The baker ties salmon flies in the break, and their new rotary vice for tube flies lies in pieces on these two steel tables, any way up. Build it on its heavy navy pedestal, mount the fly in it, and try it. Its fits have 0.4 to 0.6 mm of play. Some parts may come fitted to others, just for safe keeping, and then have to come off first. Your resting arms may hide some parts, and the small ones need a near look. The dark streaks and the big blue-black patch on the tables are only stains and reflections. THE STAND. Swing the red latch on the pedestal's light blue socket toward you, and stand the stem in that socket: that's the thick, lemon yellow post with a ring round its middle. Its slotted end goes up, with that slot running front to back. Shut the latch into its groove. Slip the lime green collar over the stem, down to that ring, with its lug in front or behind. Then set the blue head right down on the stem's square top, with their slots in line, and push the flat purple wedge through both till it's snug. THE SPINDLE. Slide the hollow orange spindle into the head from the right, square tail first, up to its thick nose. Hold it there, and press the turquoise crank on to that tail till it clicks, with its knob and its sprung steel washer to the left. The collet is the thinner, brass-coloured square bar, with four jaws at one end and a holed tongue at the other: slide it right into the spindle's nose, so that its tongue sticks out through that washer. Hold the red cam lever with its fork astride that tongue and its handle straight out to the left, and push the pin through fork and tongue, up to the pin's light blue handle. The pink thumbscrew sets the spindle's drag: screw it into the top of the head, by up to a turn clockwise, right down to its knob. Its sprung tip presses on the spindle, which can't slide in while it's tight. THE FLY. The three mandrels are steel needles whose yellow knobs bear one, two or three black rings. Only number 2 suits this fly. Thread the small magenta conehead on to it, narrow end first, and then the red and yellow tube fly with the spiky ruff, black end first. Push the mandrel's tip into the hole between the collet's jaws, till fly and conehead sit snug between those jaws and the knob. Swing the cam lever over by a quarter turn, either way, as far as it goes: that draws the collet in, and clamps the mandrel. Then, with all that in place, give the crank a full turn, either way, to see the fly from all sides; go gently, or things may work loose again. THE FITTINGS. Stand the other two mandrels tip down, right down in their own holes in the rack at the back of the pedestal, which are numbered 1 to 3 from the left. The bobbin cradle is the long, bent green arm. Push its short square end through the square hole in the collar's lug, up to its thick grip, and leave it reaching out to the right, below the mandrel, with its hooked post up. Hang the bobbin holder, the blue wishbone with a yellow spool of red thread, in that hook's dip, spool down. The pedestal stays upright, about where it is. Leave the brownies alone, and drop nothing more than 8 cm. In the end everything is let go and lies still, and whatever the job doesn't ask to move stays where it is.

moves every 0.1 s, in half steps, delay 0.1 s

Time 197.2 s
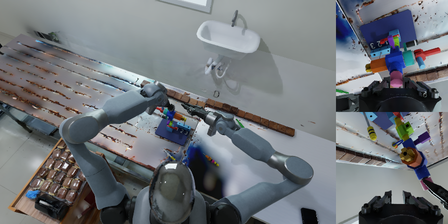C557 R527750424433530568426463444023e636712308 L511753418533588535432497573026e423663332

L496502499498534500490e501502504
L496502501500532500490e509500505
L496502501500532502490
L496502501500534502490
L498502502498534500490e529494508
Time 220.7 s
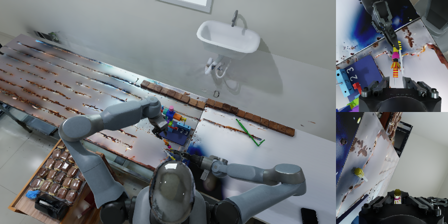C557 R510789369410508543477408468013e638726306 L499781383518598493420511440029e411680341

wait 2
L504516499502500502500
L508534501
L502528498
L500526500
L502524502
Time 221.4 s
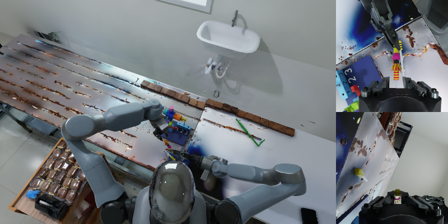C557 R510789369410508543477408468013e638726306 L500786382518598494420511440029e413681342

L502528498
L500522500
L500518500
L498512500
L498506500500502502471
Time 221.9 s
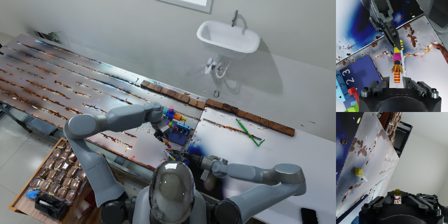C557 R510789369410508543477408468013e638726306 L501791382518598494420511440029e414682344

L498502502500502502471
L496502503500500502481
L497500505500500500488
L496500503500500500488
L498500502500500500488
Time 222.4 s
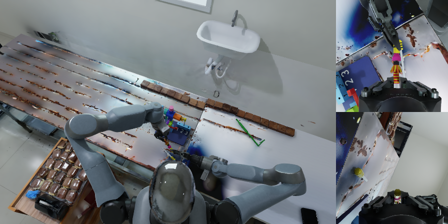C557 R510789369410508543477408468013e638726306 L501792382518598493420510441013e414682344

L497500505
L495500507
L495500509
L493500509
L493500509
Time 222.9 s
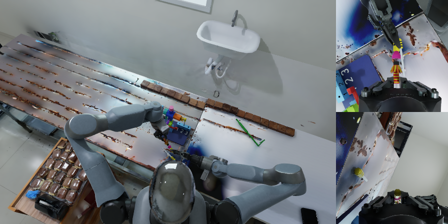C557 R510789369410508543477408468013e638726306 L500792383517598493420510441013e414683344

L493500509
L497500506
L499500504
hold
hold
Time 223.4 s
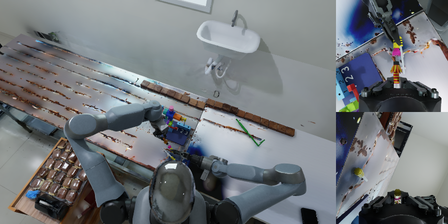C557 R510789369410508543477408468013e638726306 L500792384517598493420510441013e414683344

L491498511
L485498520
L481496525
L483496523
L483496523
L483498523
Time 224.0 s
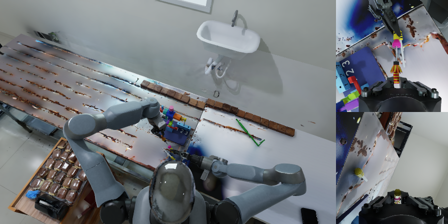C557 R510789369410508543477408468013e638726306 L496791389517598493420510441013e413684344

L483498525
L481496525
L483496523
L486498518
L490498514
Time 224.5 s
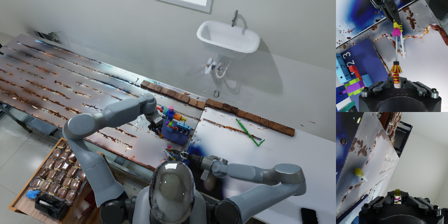C557 R510789369410508543477408468013e638726306 L492790394517598493420510441013e412685344

L493498509
L495498507
L493500505
L493500507
L493500507
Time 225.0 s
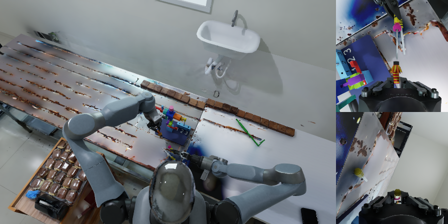C557 R510789369410508543477408468013e638726306 L490790397518598494420510441013e412685345

L493498507
L495498505
hold
hold
hold
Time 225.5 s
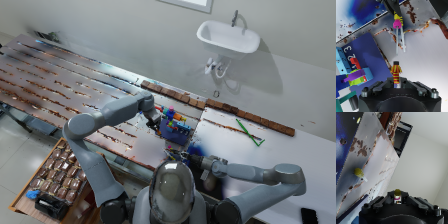C557 R510789369410508543477408468013e638726306 L489790398517598494420510441013e412685345

hold
L486524488501500508490
L473548478502500516490
L474554469500500518490
L480544472500502514490
L483536480501502510490
L486530484501500508490
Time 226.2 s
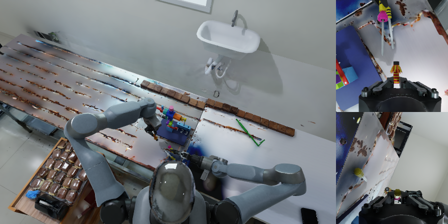C557 R510789369410508543477408468013e638726306 L483799394506600495419502441013e413685346

L490526485501500508490
L494518489501500506490
L499516492
L499514496
L499514496
